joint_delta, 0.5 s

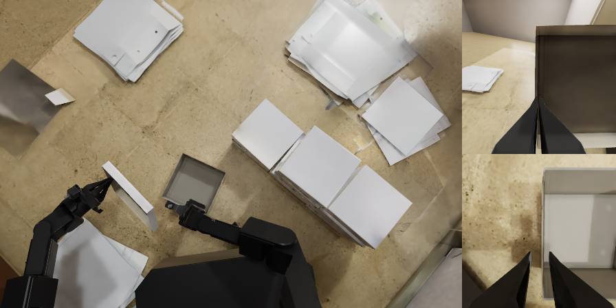R joints -35 -1 84 -57 -42 -8 50, 365 110 74, 16 25 -95, 84 -55 0, 29. L joints 39 -57 -57 64 62 -48 12, 499 311 355, 59 -79 -17, -77 -62 16, 2. Camera 386 -62 1416, 13 -2 -99, -14 -99 0

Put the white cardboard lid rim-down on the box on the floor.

R496630473288507473498523 L501524500494496517512499
